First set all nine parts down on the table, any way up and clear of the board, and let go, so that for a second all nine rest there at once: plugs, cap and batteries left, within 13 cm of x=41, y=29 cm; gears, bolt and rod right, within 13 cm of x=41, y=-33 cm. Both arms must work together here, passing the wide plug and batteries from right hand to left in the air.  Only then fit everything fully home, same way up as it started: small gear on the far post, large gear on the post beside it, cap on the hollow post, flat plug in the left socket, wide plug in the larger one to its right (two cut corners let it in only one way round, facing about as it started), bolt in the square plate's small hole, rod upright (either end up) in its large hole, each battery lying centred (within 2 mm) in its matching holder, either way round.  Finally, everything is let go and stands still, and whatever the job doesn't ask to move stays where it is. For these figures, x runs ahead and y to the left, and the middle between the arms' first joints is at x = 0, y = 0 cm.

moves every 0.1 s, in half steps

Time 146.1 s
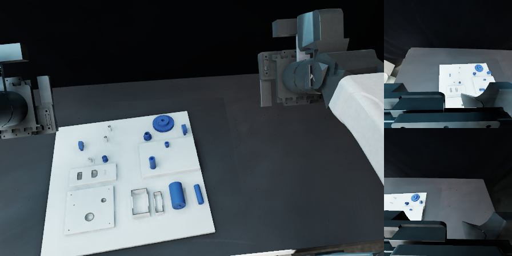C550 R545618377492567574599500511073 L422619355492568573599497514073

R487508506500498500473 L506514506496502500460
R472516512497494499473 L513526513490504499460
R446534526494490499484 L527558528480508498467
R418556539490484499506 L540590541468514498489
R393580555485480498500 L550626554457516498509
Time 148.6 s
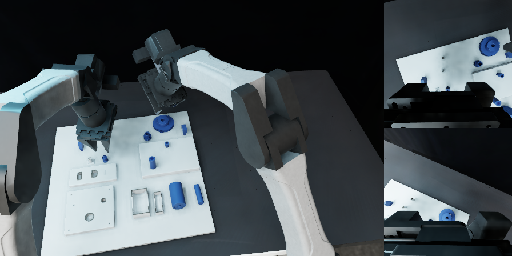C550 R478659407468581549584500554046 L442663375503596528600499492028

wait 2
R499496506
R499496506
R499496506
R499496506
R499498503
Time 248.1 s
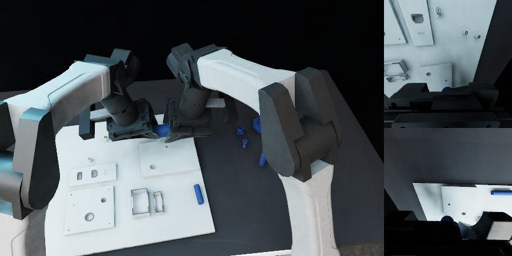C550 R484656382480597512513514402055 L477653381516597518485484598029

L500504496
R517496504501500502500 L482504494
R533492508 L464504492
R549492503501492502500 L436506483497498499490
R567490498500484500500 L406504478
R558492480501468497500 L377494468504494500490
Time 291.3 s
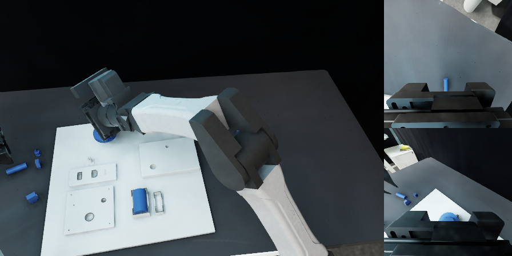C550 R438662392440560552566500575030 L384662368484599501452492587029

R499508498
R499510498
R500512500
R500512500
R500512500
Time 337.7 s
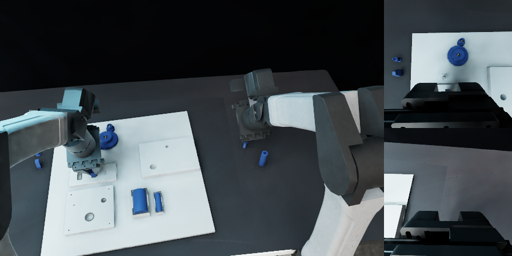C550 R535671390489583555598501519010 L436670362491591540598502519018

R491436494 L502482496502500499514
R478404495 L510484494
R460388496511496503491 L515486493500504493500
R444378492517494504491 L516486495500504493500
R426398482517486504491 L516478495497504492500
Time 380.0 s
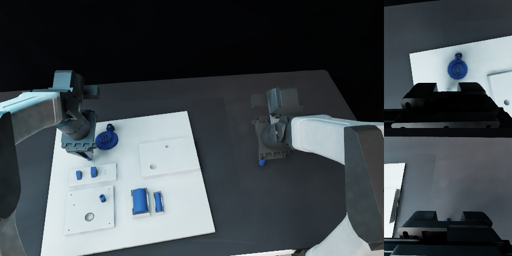C550 R545669375493582556599501511014 L432668373500592539600500501010

L500510496473500498490
L500512496473500498490
L501512494480500498490
L503512493489500497490
L503510493
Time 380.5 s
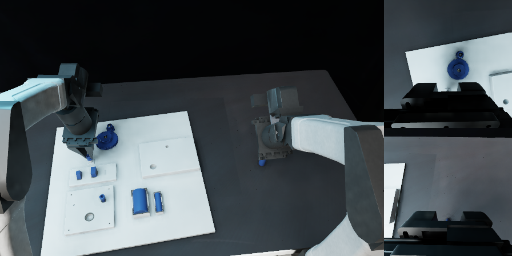C550 R545669375493582556599501511014 L432668374500596527600500502010

L503510493
L503510493
L503510493
L503510493
L503510493
L502508496
L502506496
L502506496
L502506496
L502506496
L501506497
L501504497
L500506496
L501506497
L501504497
L501504497
R500484500 L501496497498500501515
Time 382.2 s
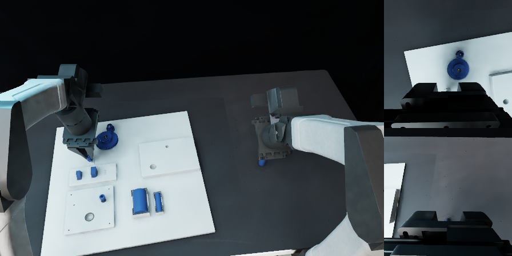C550 R545669375493582556599501511014 L432669373500596527600499502011

R502468499 L499486498498500501515
R490436495 L499486498498500501514
R478412488 L496482498
R459408476500496500490 L494480499
R447422464497494499490 L493480497
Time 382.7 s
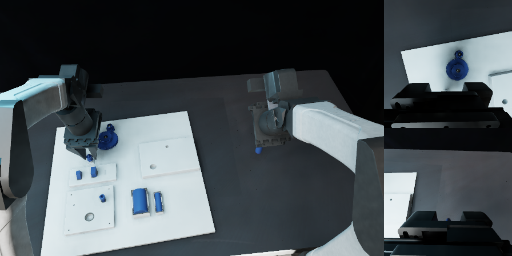C550 R540657377490580559599501515013 L433669374502597525600498501024

R433462449492486498490 L492474498
R425492440488482496490 L492468498
R402504433488474496490 L486440497
R384502433491466496490 L481416493505498504500
R367498434493462497490 L468396487505498504500
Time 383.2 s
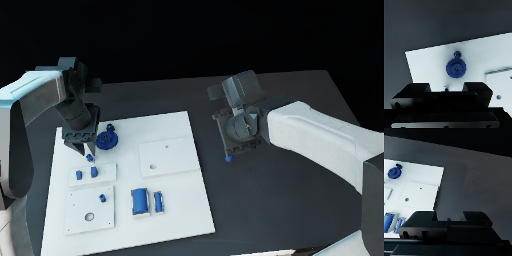C550 R518654367478582553593502536013 L433664374502597524600498502024

R365498438495462496490 L458384477507496503500
R364502443495462496490 L439396470509492504500
R367510444494464494490 L430414463512486504500
R368512443493462493490 L418446454513480506500
R367510444496462493490 L407472449515474505500
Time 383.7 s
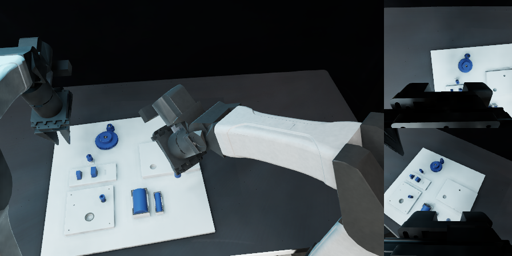C550 R489654356464583543578502562013 L422650371499596529599498510024

R364508443496460493490 L389494439516466507500
R365508442496460493490 L375500446524458509500
R365510442496458490490 L381496460529460513500
R369512440496454490490 L392490473530462514500
R380514443495454489490 L417484490528472515500
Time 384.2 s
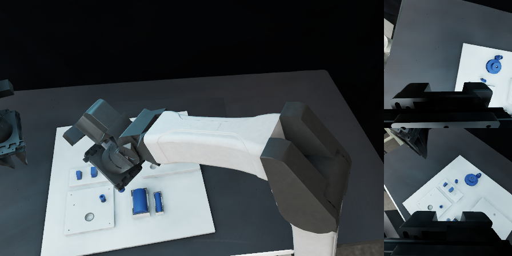C550 R456653345453582532558501582013 L400652357490594532593498536024

R392516442495456489490 L438484498525480513500
R420520451494464487490 L463486501519488512500
R445524456494470487490 L480486503515492509500
R475540466492480484490 L489484502511494507500
R491552475493488481490 L491484501510496508500
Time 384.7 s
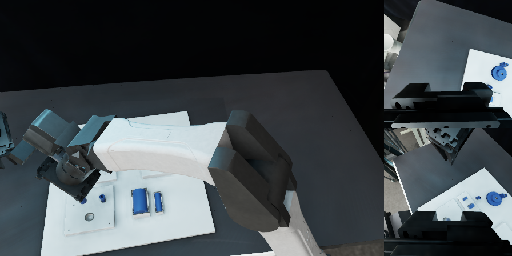C550 R436654338448583522540500592013 L394652357485592537591498542024

R505556481493492481490 L491484501510496508500
R511550484494494483490 L490484499510496508500
R512540485493494485490 L493486500507496507500
R510534486494494487490 L493492500503496505500
R509528488495496489490 L493500500
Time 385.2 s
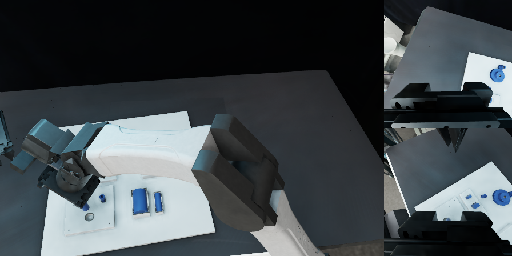C550 R435661337453586519538500592013 L393649357482589541590498543024

R509524488496496490490 L496504498
R509518488496496490490 L500506496
R507516489496496493490 L500506496
R507516489496496493490 L501506497
R507518489496496493490
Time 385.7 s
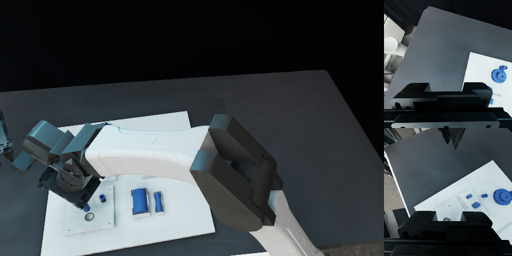C550 R436661336454587519538500592013 L393650357481589541590499544024

R507516489496496493490
R505512490497496495490
R503506493
hold
hold
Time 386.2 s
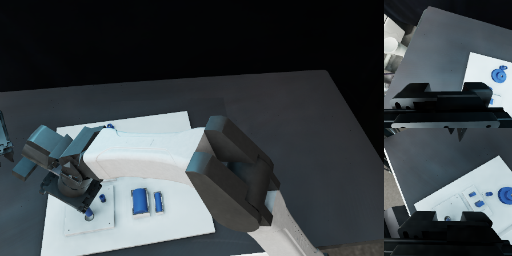C550 R437664335457589516536500593013 L393650357481589541590499544024

R499496503
hold
hold
R499498503
R499496503
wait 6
R498500501
R498502497
R498504497500500500490
R498506497
R498508497499500498490
R498510497
R500512496
R500514496
R500516496500500496490
R500518496
R500520496
R500520496
R500522496
R500524496
R500526496500500496490
R498528497
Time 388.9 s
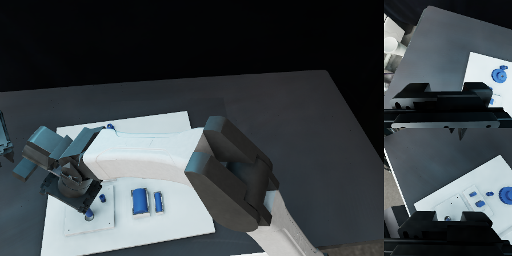C550 R437664335457589516536501593013 L393650357481589540590499544024

R498530497
R498530497500500496490
R496528498
R496526498
R495524496
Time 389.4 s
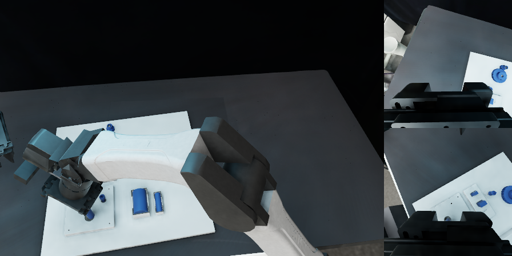C550 R437666334458589516536501593013 L393650357481590540590499544024

R495522496
R496522498
R495522496
R495524496
R496522498
R496522498
R500518500
R503508501
R503508501
R503508498499500503490
R503508498501500509490
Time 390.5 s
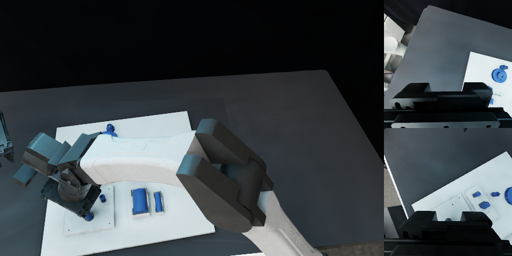C550 R436668334458589516536500593014 L393650357481590540590499544024

R506506499504500514490
R507506503505500516490
R507504503506500517490
R508502502506500517490
R507504503503502512490
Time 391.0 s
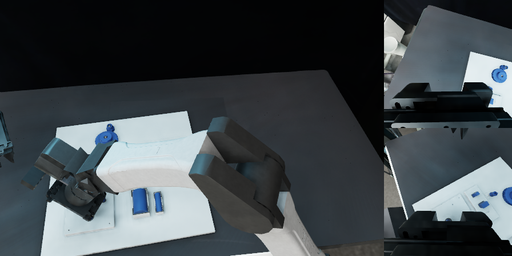C550 R437668334449584519535500593014 L393650357481590540590499544024

R507504503501502506490
R507504503
R507506503
R507504503
R507506503
R507504503
R507504503
R507504503
R507504503
R504496502500500500515
R501486502500500500515
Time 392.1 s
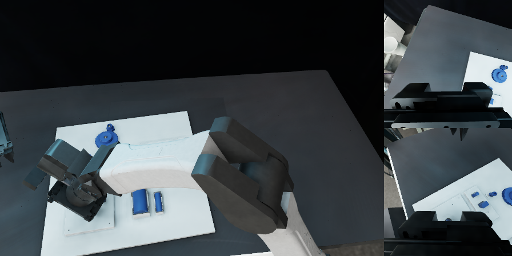C550 R437668334448583520535500593014 L393650357481590540590499544024

R501486502500500500515
R501482502
R501476502
R501474502
R499466503
R499458503
R499428503
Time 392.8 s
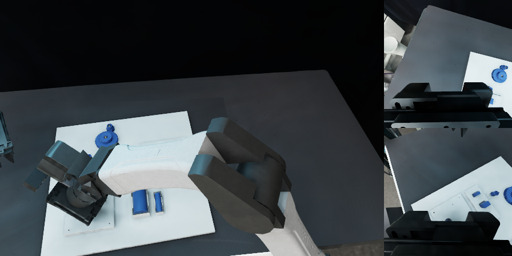C550 R437669334448584519536500593028 L393650357481590540590499544024

R501400502
R513388506
R529388508
R556408508500502500500
R571420508
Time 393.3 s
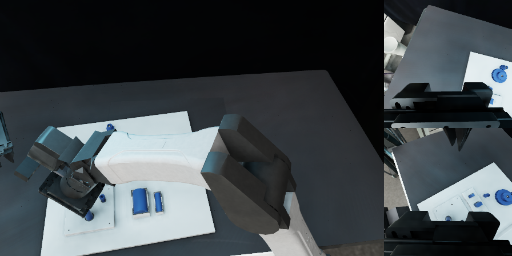C550 R438660334449584519536500593028 L393650357481590540590499544024

R602434521501504502500
R633456529
R659470533498504497500
R667470538500502500500
R665466539502500503500
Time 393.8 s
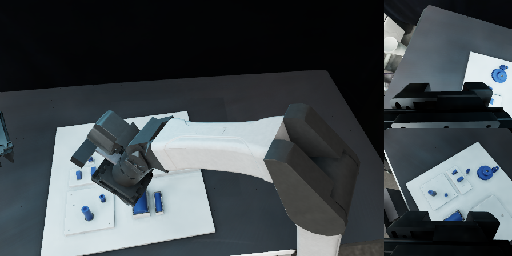C550 R466659339456588519541500591028 L393650357481590540590499544024

R662464538505498504500
R656468535506496506500
R654474529505494504500
R634480519503494501500
R614484510502492499500
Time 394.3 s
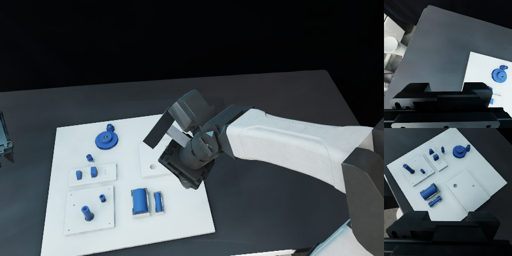C550 R497658349457587523546499589028 L393650357481590540590499544024

R575488496500490500500
R553492486497488499500
R529488482498490501500
R518484484498492501500
R516482483
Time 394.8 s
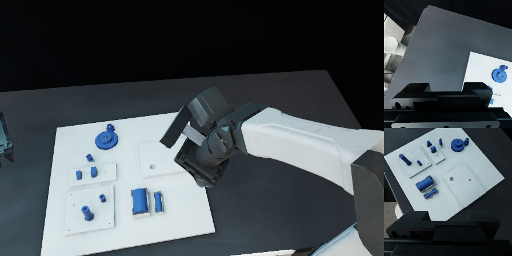C550 R503659349457588521542499591028 L393650357481590540590499544024

R516482483
R515482486
R515482486
R513484490
R509490492
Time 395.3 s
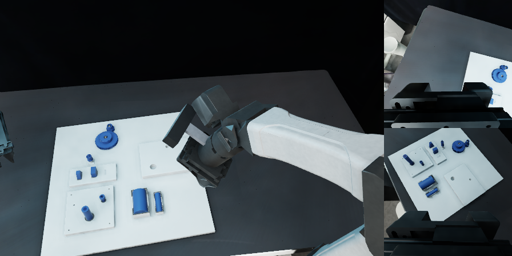C550 R504657348456588521541499591028 L393650357481590540590499544024

R506498494
R504502495
hold
hold
hold
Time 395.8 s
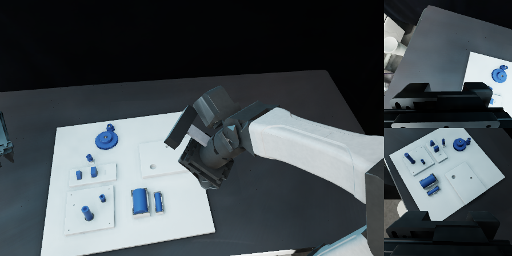C550 R505657347457588519541500591028 L393650357481589540590499544024

hold
hold
hold
hold
hold
